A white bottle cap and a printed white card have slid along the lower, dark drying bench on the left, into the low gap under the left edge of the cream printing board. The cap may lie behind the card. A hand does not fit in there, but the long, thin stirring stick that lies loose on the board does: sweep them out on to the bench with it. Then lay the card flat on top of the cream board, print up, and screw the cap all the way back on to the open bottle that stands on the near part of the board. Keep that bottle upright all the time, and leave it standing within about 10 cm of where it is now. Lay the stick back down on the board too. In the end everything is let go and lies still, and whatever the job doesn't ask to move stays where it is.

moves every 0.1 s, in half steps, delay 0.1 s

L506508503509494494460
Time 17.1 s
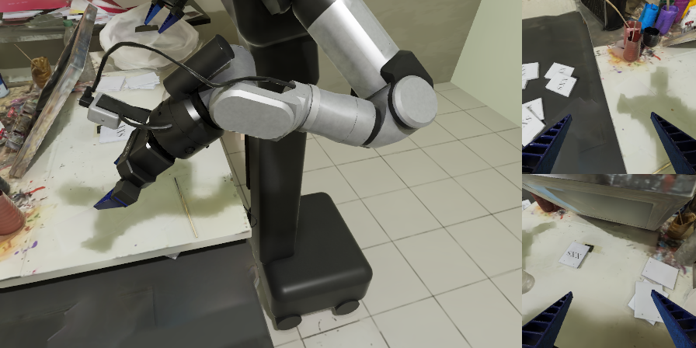C541 R411599539436558450439500579104e519542567 L434602357419558500499498600104e551575370

L511516508519486487460
L520532514535468476460
L531548522549454464462
L533554528552444461474
L536558527550436458489
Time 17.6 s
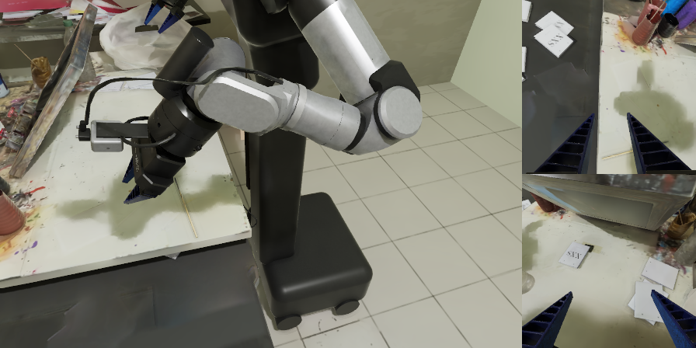C541 R411599539436558450439500579104e519542567 L441611360434575499466472590038e545578369

L535560531546432458500
L535560529542428457500
L535558531534424457500e444512486
L537560529529422454500e448506484
L540562526518424455500
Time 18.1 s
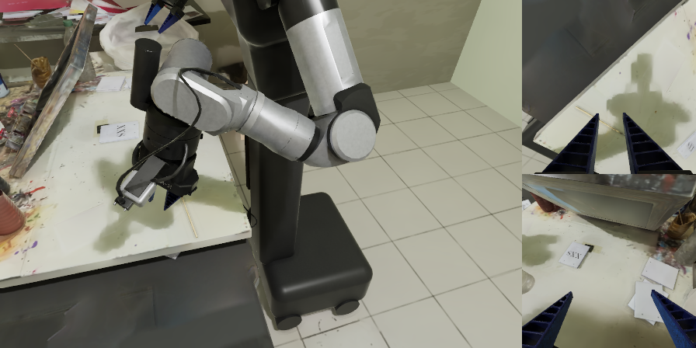C541 R411599539436558450439500579104e519542567 L453628367476597499405476522032e530584367

L536562527513424460500
L535560523507440471500
L533560520502454478500e498500500
L527556521502466488500e512496500
L524552513501476496500
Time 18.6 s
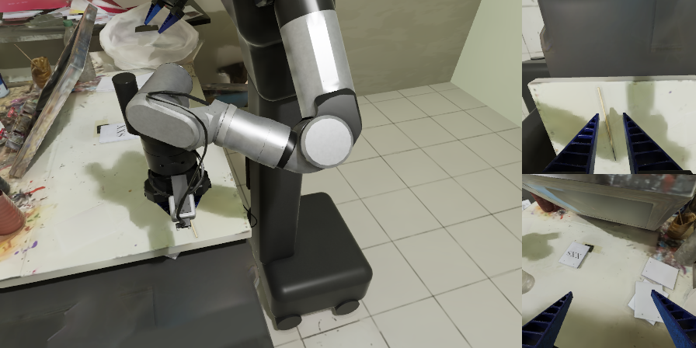C541 R411599539436558450439500579104e519542567 L460644373499600500405499468032e525584364

L519538508500484498500
L512524510500492498500e511488486
L505510505e504484478
L504504501
hold
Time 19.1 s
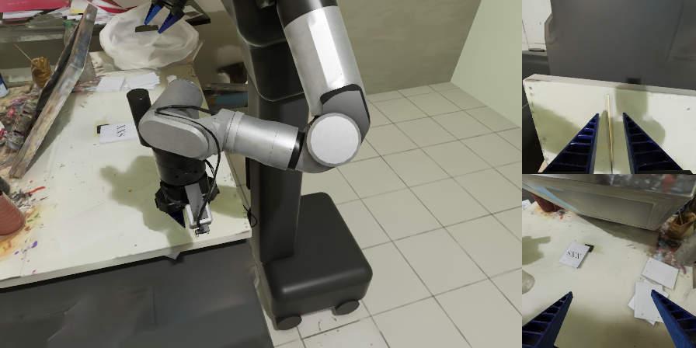C541 R411599539436558450439500579104e519542567 L463649374500600499408500461032e528583364

hold
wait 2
L502512498500498500486
L504526499500498500486
L506534499500498498492
L506536501e503490486
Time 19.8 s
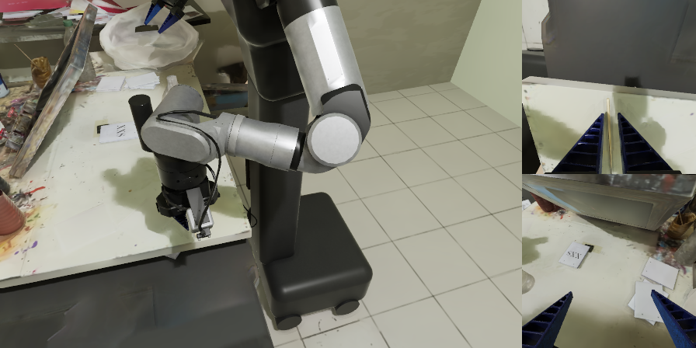C541 R411599539436558450439500579104e519542567 L463653374500600499409500459019e528583364

L504526501e502486480
L505516497
L500506500
L502504500
L502504500500500500482
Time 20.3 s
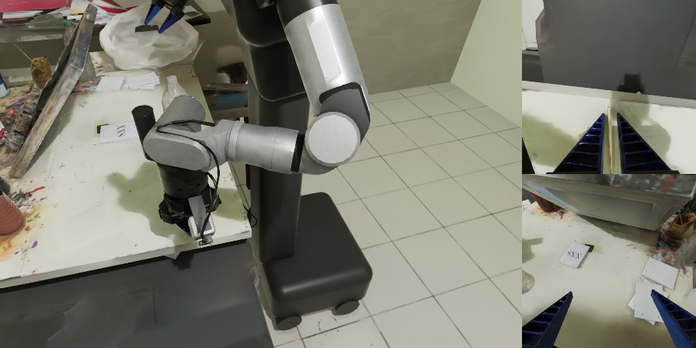C541 R411599539436558450439500579104e519542567 L463657374500600500409500459017e528581362

L502504500500500500482
L504500501500500500494
L506502499
hold
hold
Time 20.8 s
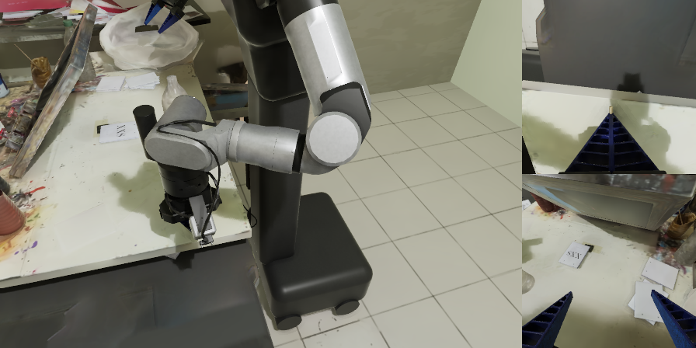C541 R411599539436558450439500579104e519542567 L464657374500600500409500459002e529581362

L502484498
L502470498
L498462498
L498462500e494476468
L496478499e493478472
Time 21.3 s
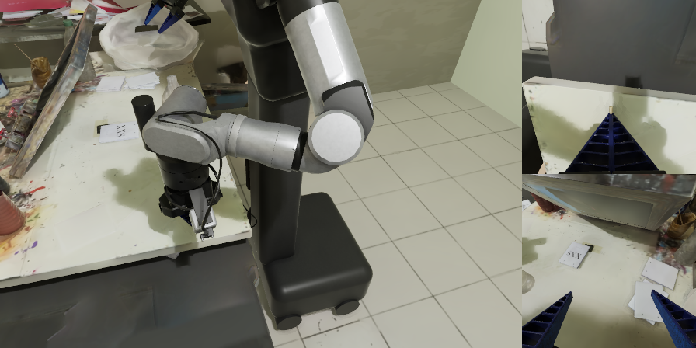C541 R411599539436558450439500579104e519542567 L464650374501600500409501458002e529580360

L496494499
hold
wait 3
L495500483500498500499
L490500464500496502499
L478502423497490506499
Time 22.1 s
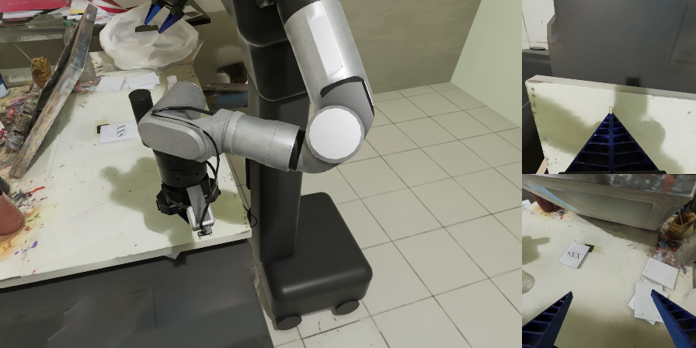C541 R411599539436558450439500579104e519542567 L463649371500600500409500458002e528576356

L470504395497486508499e495472471
L465502378495482507499e487472469
L464502374495482507499
L462502373495484507499
L464502372495482507499
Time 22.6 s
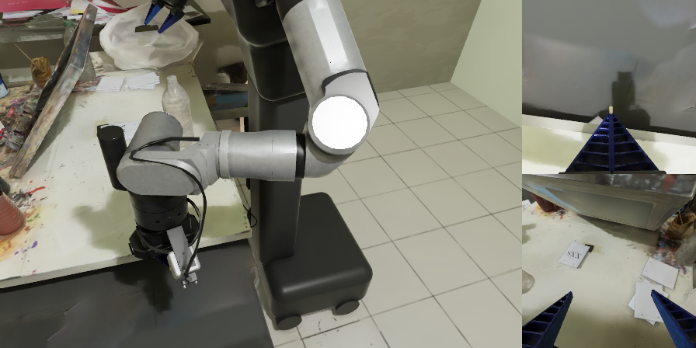C541 R411599539436558450439500579104e519542567 L454650341493600496416492447002e524571350

L462502373495482507499
L464502374495482505499
L467514392493486507499
L472528409492488509499
L483562450492496509499
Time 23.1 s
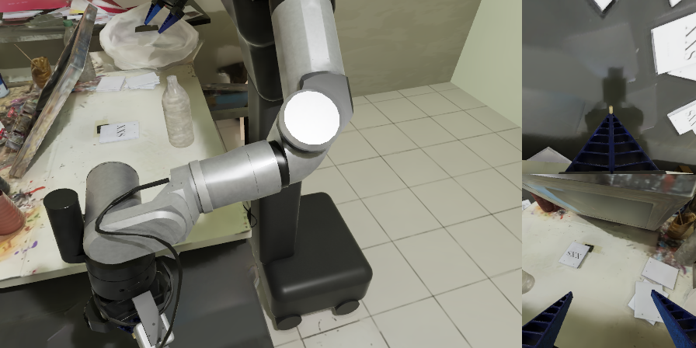C541 R411599539436558450439500579104e519542567 L445653312487598489424483437002e513570348

L490584478490504510499
L484584507492512509499
L475570516492516509499
L451546534495524507499
L443528546495528503499
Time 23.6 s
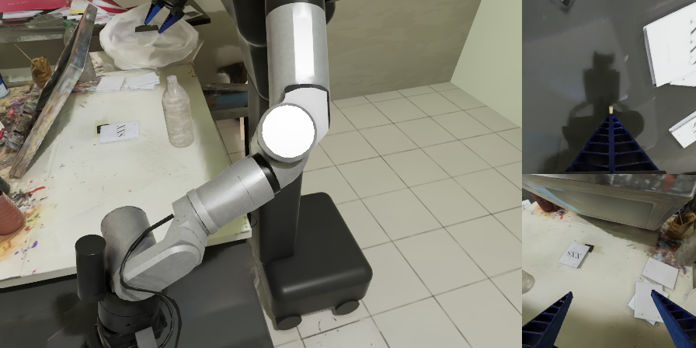C541 R411599539436558450439500579104e519542567 L439670311477596483420472447002e507576353

L438512550497526506499
L448512550497522504499
L457510549497520504499e482516523
L456508551499520504499
L469504535499518504499
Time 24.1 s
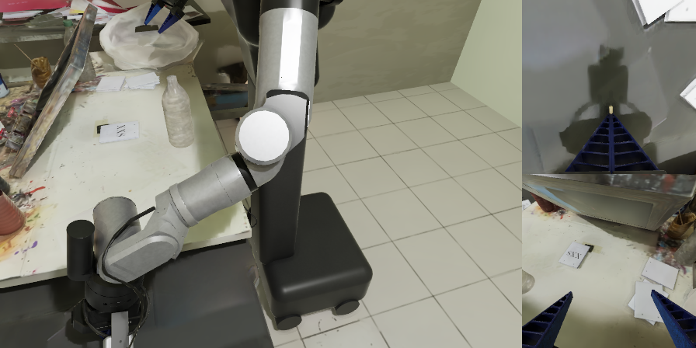C541 R411599539436558450439500579104e519542567 L424674325470594487411467467002e500579358

L478500518497520504499
L488502510500522502499
L489502504500522502499
L492500499499520504499
L494500499499520504499
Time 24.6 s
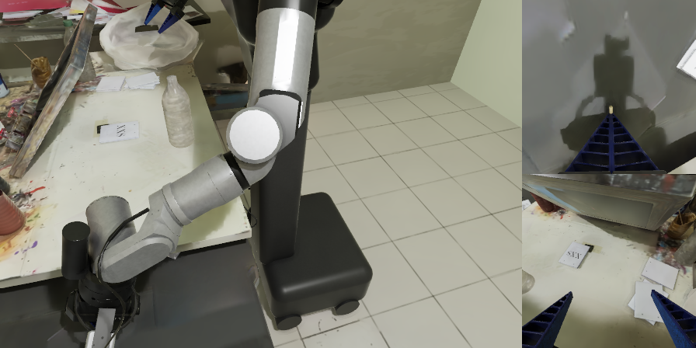C541 R411599539436558450439500579104e519542567 L420674328464593492408464486002e497579359

L494500509500516500499
L492500521500512498499
L493502550501504496499
L493502574501496494499
L492502586501496492499
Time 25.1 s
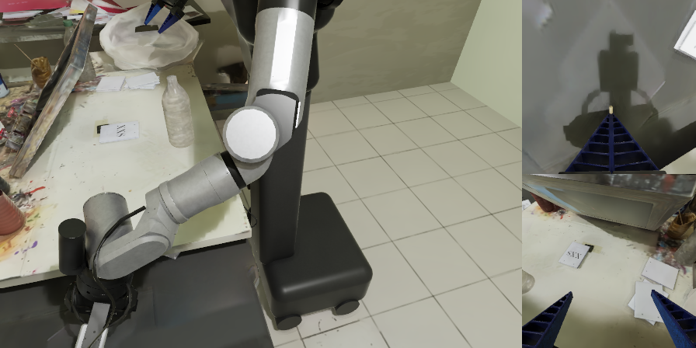C541 R411599539436558450439500579104e519542567 L419674336467594494406466491002e497579360

L491500582501496492499
L494502568501498494499
L494502554501498494499
L497502526501508494499
L496500509501520496499
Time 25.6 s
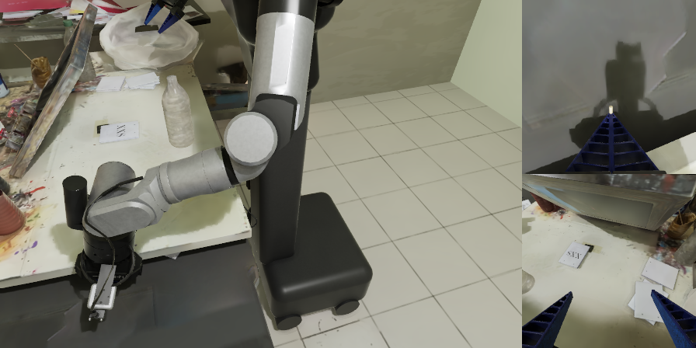C541 R411599539436558450439500579104e519542567 L417674351473596495404472490002e497582363

L499500494498528498499
L499500494498536498499
L498500491500538498499
L496500491500536500499
L502500490498536498499
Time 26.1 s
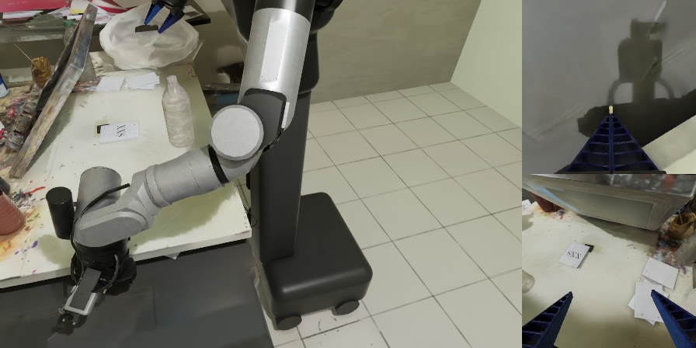C541 R411599539436558450439500579104e519542567 L416674349473596504406473522002e492579361

L507502493498538498499
L517502495499536496499
L529502499497536493499
L530500501497538495499
L532500502497538495499
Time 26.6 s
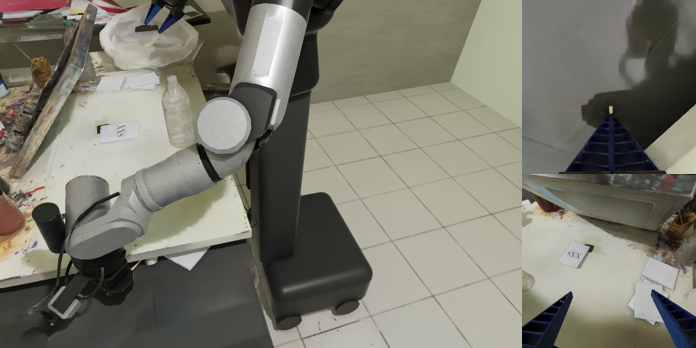C541 R411599539436558450439500579104e519542567 L421674349479597510419477554002e489576359

L534502502495538493499
L532504502495538493499
L523502496493538493499
L514500488491536492499
L511500486491536494499
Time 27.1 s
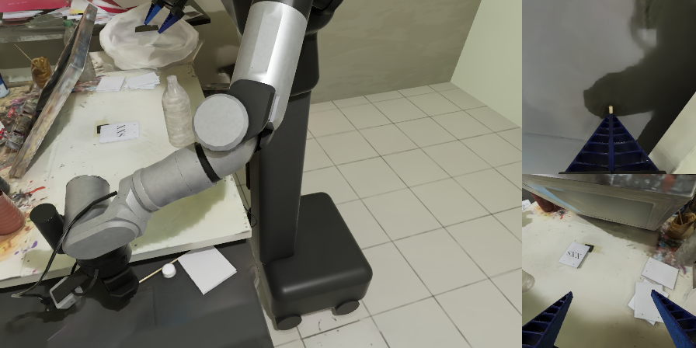C541 R411599539436558450439500579104e519542567 L428674349489599511442485580002e488575358

L511502484489536494499
L513502484485536491499
L512500488485534491499
L511500494489526494499
L507500495491518496499e508508503
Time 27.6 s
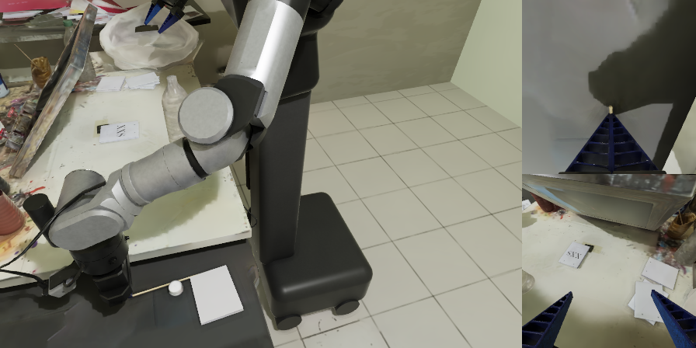C541 R411599539436558450439500579104e519542567 L431674345497600502467498595002e485573359

L505502497494510499499e507508505
L501502506
hold
hold
hold
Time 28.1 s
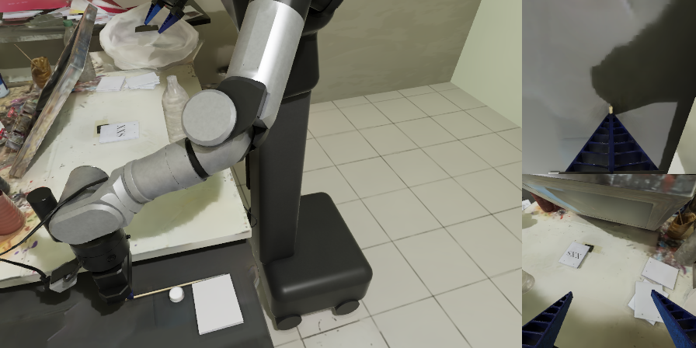C541 R411599539436558450439500579104e519542567 L431674345498600499472500596002e487573358

hold
L499474506500500498499
L498448510501498496499
L492418509502500498499
L494398511
L489412528500504502499
L483436550500506502499
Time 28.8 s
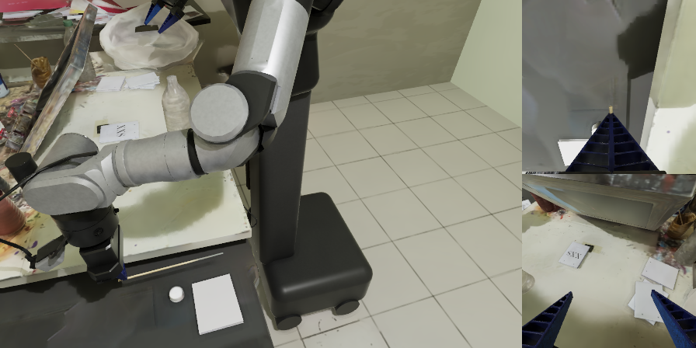C541 R411599539436558450439500579104e519542567 L430654348500600500471500596002e489570354

L479468582
L471490601
L473506605502506500499
L475508591
L484518554
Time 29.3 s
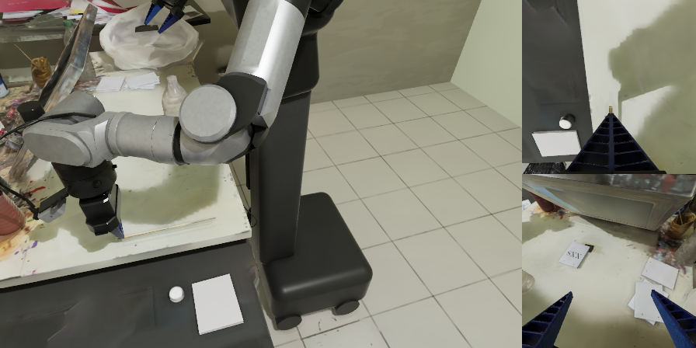C541 R411599539436558450439500579104e519542567 L425652371500600500473500596002e485572357

L493526527
L499524504
L501518504
L502510500
L502504502
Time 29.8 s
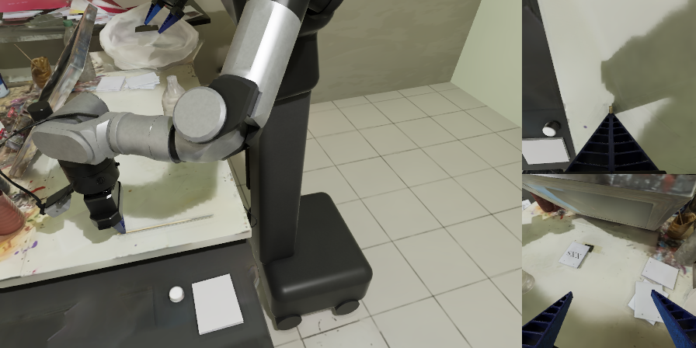C541 R411599539436558450439500579104e519542567 L423656374500600500474500596002e483574361

L500502502500502500523
L500502502500502500523
L500502502500500500515
hold
hold
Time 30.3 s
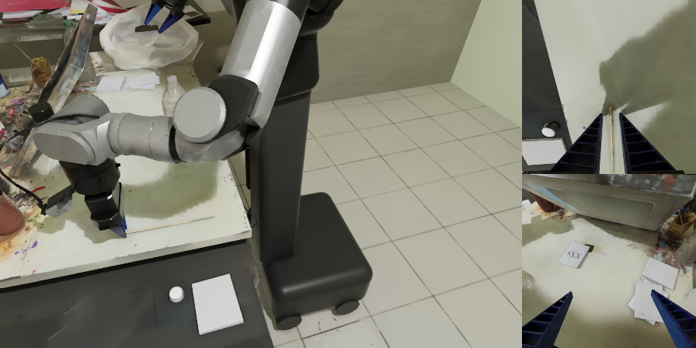C541 R411599539436558450439500579104e519542567 L424656374500600500474500597023e483574361

hold
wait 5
L500480500500500500540
L500460500500500500540
L521460486500478500540
L543470473500458500540
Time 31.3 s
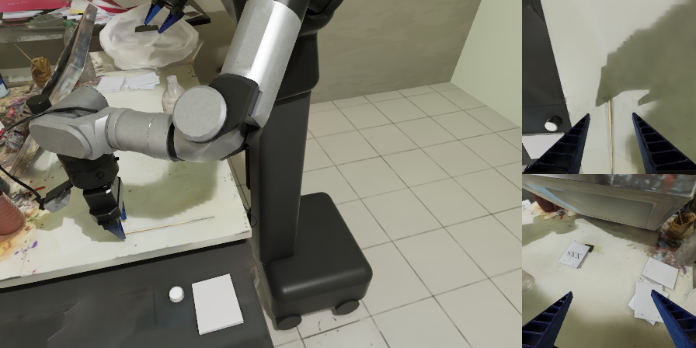C541 R411599539436558450439500579104e519542567 L425651374500600500468500595069e487573358

L568488462500446500534
L575496459500438500518e582494462
L582502454500434500505e586490463
L577502455500434500500
L581502458500434500500
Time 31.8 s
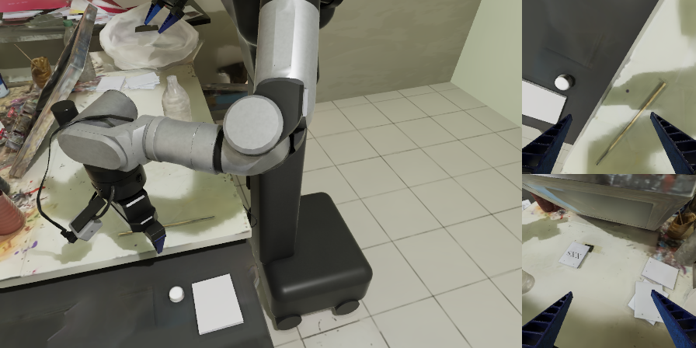C541 R411599539436558450439500579104e519542567 L444650363500600500420500561103e505572351

L579500457500436500500
L579500456500436500500
L579500456500434500500
L579502456500434500500e583480503
L577502455500434500500e578480508
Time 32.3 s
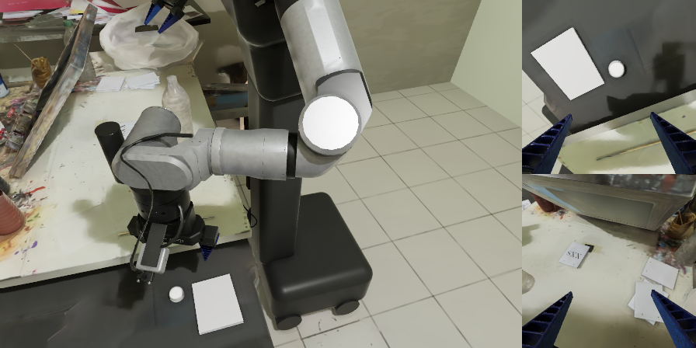C541 R411599539436558450439500579104e519542567 L464651352500600500400500502103e526571351

L566516461498448498500
L550532469500462498500
L531554477500478500500
L518570481500490500500
L509558494
